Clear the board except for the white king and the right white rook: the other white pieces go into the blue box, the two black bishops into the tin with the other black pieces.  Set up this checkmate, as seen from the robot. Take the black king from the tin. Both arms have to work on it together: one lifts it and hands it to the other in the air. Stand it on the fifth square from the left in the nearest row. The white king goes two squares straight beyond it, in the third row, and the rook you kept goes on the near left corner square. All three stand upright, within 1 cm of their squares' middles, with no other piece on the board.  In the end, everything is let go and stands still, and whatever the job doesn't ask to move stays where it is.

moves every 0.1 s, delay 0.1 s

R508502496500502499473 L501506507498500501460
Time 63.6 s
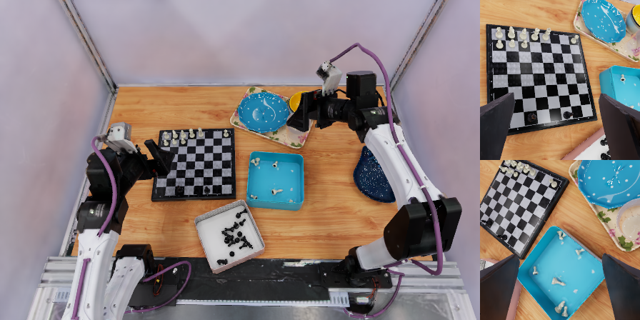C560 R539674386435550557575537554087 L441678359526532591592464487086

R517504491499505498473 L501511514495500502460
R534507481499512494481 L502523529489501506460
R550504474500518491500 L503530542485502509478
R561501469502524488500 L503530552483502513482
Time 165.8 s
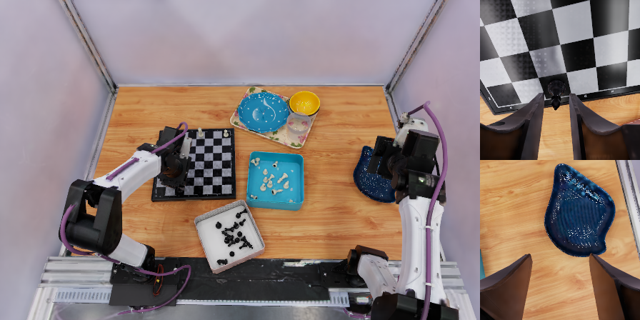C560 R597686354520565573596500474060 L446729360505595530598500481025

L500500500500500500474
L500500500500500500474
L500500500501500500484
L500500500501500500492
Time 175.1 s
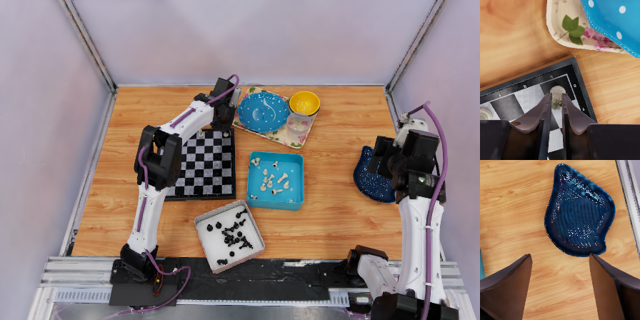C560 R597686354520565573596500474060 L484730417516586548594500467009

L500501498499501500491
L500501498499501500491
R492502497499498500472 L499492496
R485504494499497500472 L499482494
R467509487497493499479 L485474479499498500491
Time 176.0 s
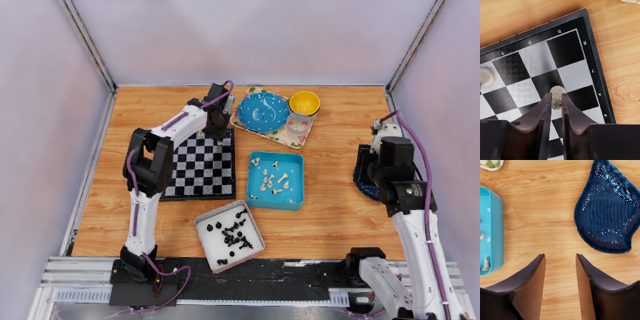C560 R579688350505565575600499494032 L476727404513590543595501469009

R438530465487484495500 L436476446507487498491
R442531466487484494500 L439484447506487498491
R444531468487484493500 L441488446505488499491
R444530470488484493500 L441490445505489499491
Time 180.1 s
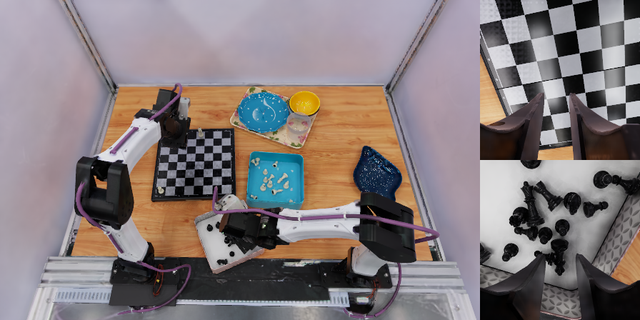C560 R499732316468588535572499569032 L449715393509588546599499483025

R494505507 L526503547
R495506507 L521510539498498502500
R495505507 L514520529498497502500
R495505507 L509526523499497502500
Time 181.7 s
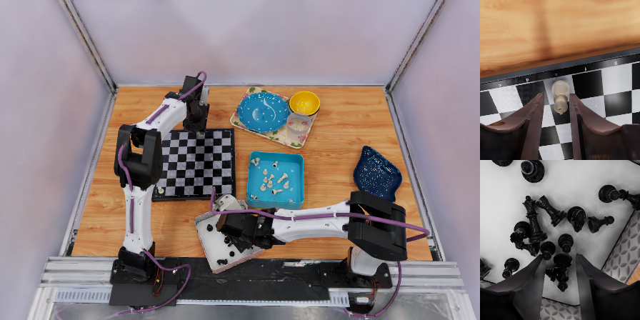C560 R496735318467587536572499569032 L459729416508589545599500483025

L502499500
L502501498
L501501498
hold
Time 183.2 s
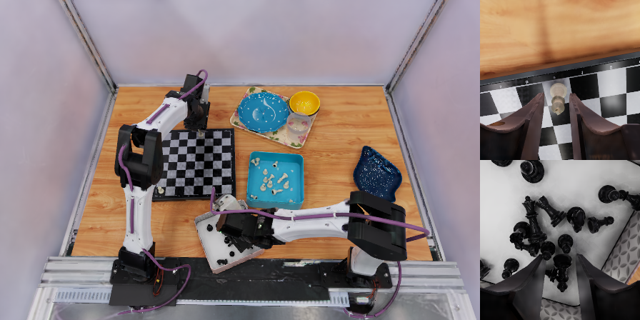C560 R496735318467587536572499569026 L460728417508588546599500484021

R500500500500500500480 L500501499499500500483
R500500500500500500482 L500501499499500500488
R500500500500500500482 L500501499499500500488
R500500500500500500482 L500501499500500500488
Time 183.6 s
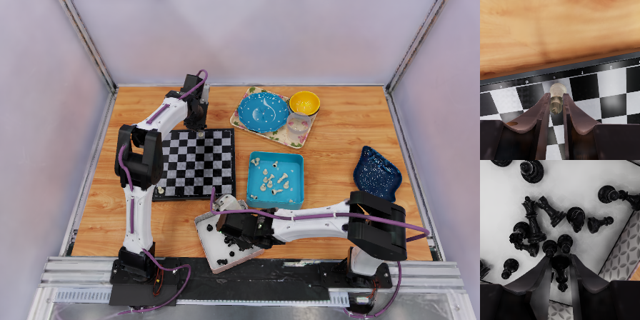C560 R496735318467587536572499569018 L460728417507588546599500484012

L500492497
L500484495
R502497501 L500474481499503500490
R503495503 L500464466500506500490
R504490503 L502464443501511500490
R505486504 L505464427503516499490
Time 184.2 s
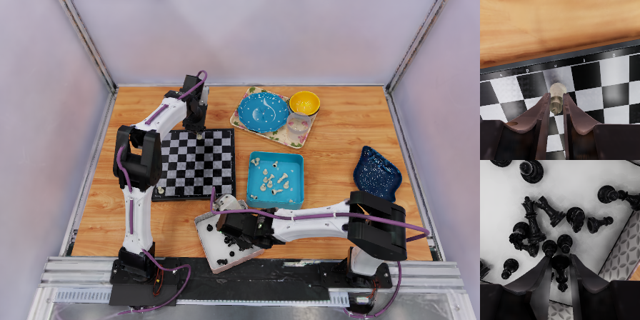C560 R496735318467587536573499569018 L458727411507590542599501483012

R504474501 L510471423505518498490
R502462500 L514479431507519497490
R498447500497502503490 L513491446507515497490
R494436501495505504490 L511501456506511497490
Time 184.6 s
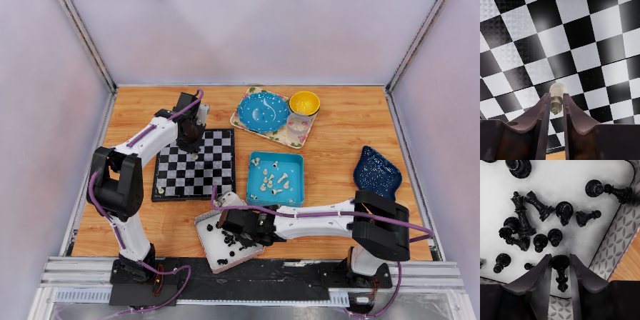C560 R498730319469588536573498568018 L459721383512591539595501468012

R496442502488512504490 L509507475506507497490
R500453500481517503490 L508510488506505497490
R504467499476521502490 L508507501506504497490
R505475498472523502490 L508505506507503496490
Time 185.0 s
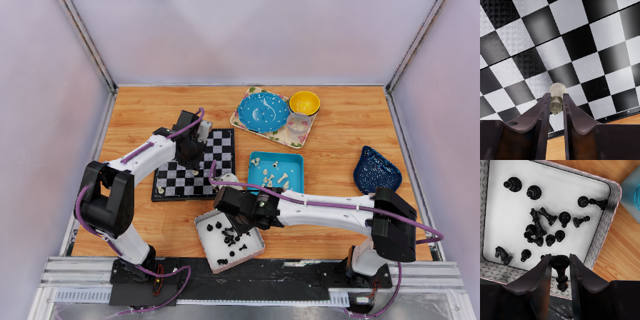C560 R495715324468588535581506559018 L459725375514591538593501464012

R503483498471523502490 L508503506506503497490
R501486498470524502490 L507505504505503497490
R499487498470524503490 L506503502504503498490
R497486499470524504490 L506502502504503498490
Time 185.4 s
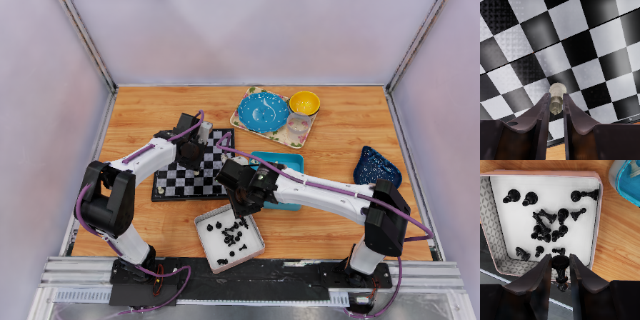C560 R496710329474594522592518534018 L459727376515590541593501464012

R496487499470524505490 L506501501503503498490
R496487500470524506490 L506501501503503498490
R494487500471524506490 L505500501503503498490
R494487501471524506490 L505501500502503498490
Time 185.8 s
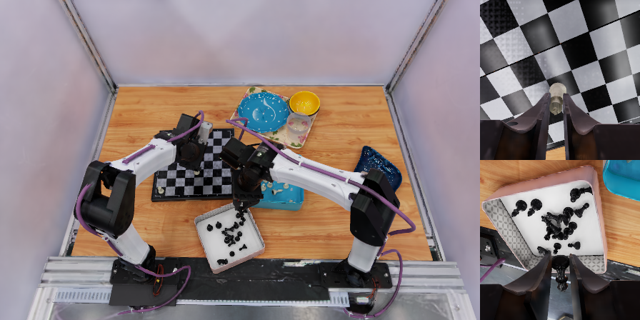C560 R496709334474596507597525505018 L460727376515590542593501464012

R492486501471524506490 L505500500502503499490
R492486502470524507490 L504497501
R492486503470525507490 L503497501
R491486503470525507490 L501497501
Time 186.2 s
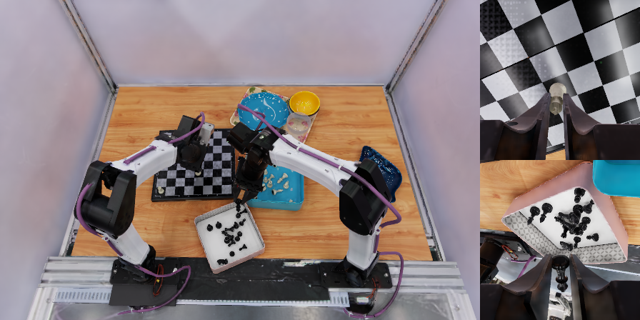C560 R496709339470595493593527475018 L461728376517589542592501461012

R490485504471525507490 L499497500
R489484505471525508490 L499497500
R489484506470525508490 L499497500
R489483508470525508490 L499497500
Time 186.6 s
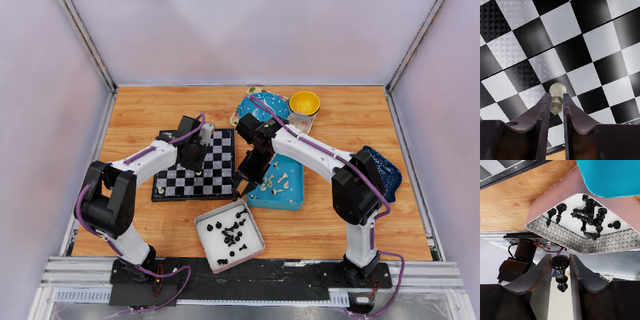C560 R495710344463591481582521447018 L461728376517589543592501461012

R488483510471525508490
R488482511472524508490
R488481510475521508490
R488480509477518508490
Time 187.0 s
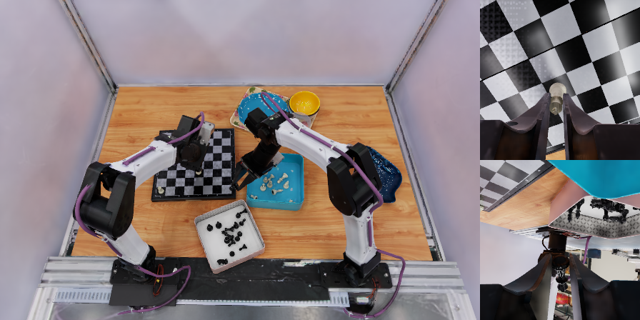C560 R494710350455585472565510425018 L461727376518588543592501461012

R488481505482513508490
R489481502485510507490
R490482498489506506490
R491482497491503506490
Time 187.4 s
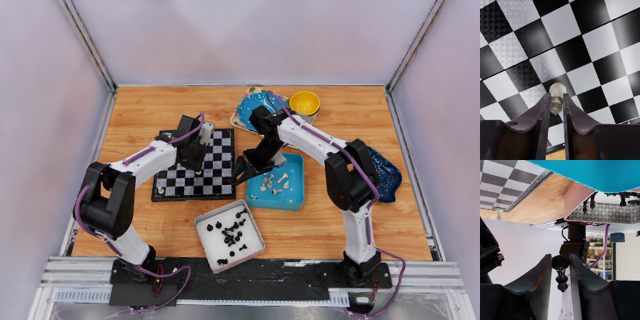C560 R493710354449580469554502416018 L461727376518588543592501461012

R492483496493502506490
R493484496493501506490
R494485495493501505490
R494485494493501505490
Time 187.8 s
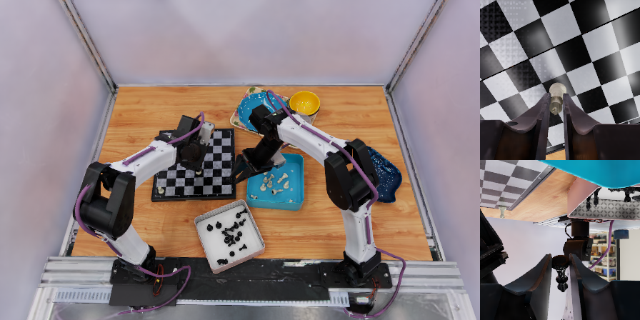C560 R493709354447579468553501415018 L461727376518588543592501461012

R494486495494501505490
R497490495495500503490
R498494496497500502490
R499497497
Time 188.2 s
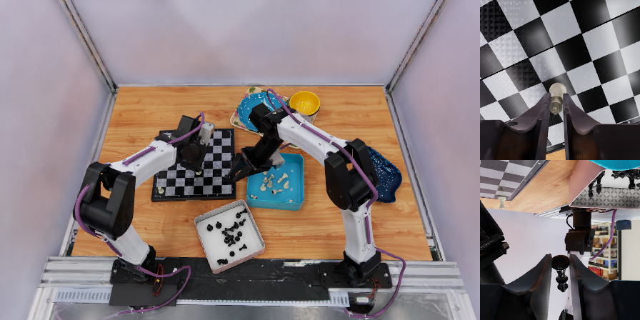C560 R491706354444576466552500415018 L461727376517589543592501461012

hold
hold
R501502499
R501502499
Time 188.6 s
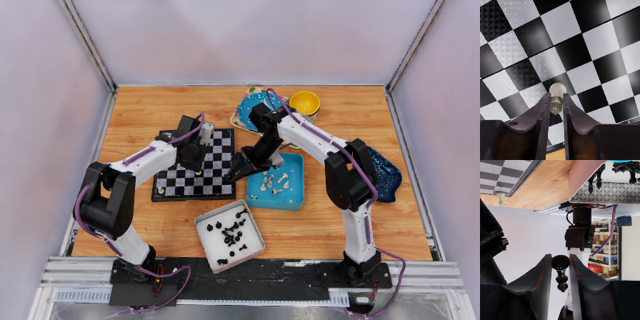C560 R491705354443575465552499415018 L461727376517589543592501461012

R501501499
R501502499
R501502499
R501501499
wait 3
L501500500500499499514
L500500500500499499514
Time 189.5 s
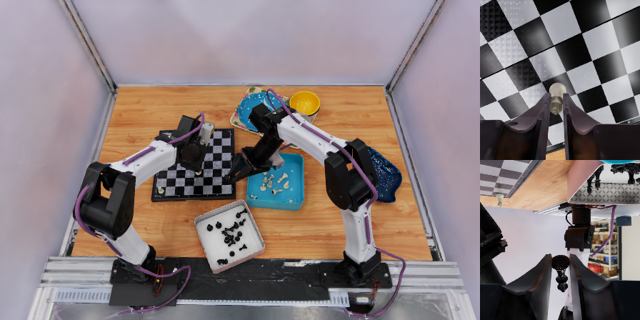C560 R491706353444575465552499415018 L461727376517589543592501461012

L501500500500500500513
hold
hold
hold
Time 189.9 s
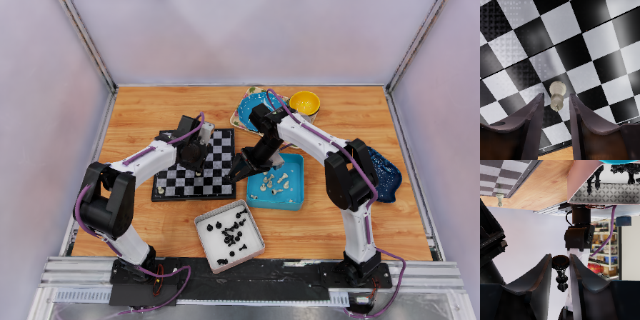C560 R491706353444575465552499415018 L461727376517589543592501461025

hold
L500490500
L500481499
L499464499
L500447501502501498500
L502431500507508494500
L503426495510515491500
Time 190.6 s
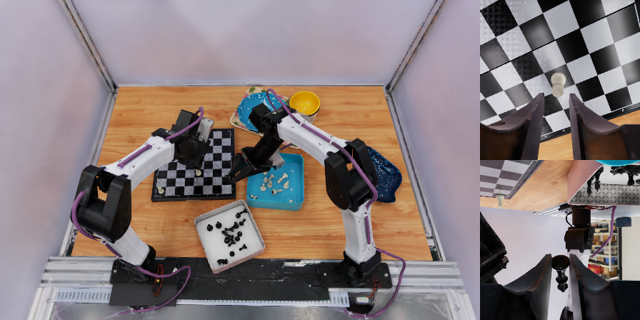C560 R491706353444575465552499415018 L461719376518589543592501461025

L511434481512522490500
L519444472513526489500
L530458464513529488500
L537470458513531488500
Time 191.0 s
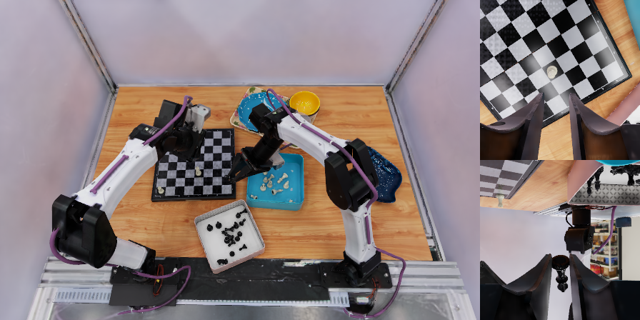C560 R491706353444575465552499415018 L463698372534579551585498447025

L543483453512531488500
L546486456513530488500
L543485463513526489500
L541483469513522489500
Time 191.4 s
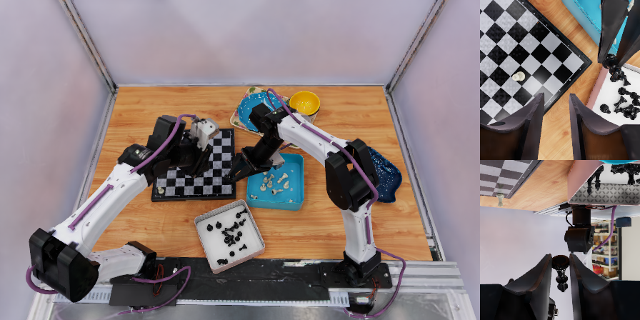C560 R491705353444575465552499415018 L474692357556569547567497426025

L532486479511516491500
L525490486508511493500
L516494495505507496500
L511497500503504497500
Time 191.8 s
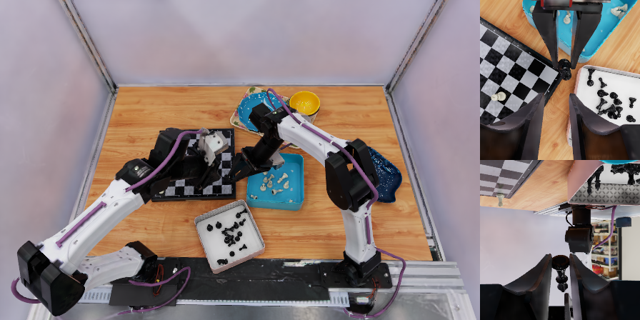C560 R491705353444575465552499415018 L482688349567560543554499416025

L508499502502503498500
L507499502502502498500
L507499502502502498500
L507499502502502498500
